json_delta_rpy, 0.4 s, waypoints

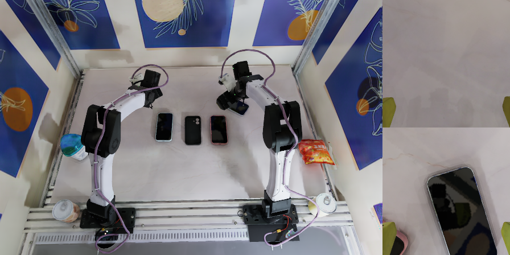R 507 -196 75, 42 19 -89, 59 -80 11, 92. L 530 202 79, 62 27 -74, 49 -87 9, 92. Camera -168 -15 952, 51 0 -86, -2 -100 -1

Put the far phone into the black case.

{"right": {"position": {"x": 8.0, "y": -24.3, "z": -6.3}, "rotation": {"roll": -0.5, "pitch": 4.4, "yaw": 15.3}, "grip": 1.00}, "left": {"position": {"x": -0.1, "y": -0.2, "z": -0.1}, "rotation": {"roll": -0.1, "pitch": 0.1, "yaw": -0.1}, "grip": 1.00}}
